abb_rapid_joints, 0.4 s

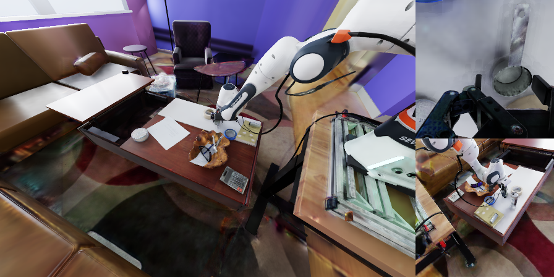R joints -6 93 -6 -60 -3 166 47, 686 -142 31, 20 -12 -97, 75 65 7, 70. Camera 327 517 686, 37 -54 -76, -80 -60 4
MoveAbsJ [-6.1,92.9,-5.8,-60.5,-2.8,166.0,47.1], vmax, fine, tool0;
g_MoveTo 69.7;

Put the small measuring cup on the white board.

MoveAbsJ [-5.9,93.3,-6.0,-59.1,-2.9,166.1,47.7], vmax, fine, tool0;
g_MoveTo 69.8;
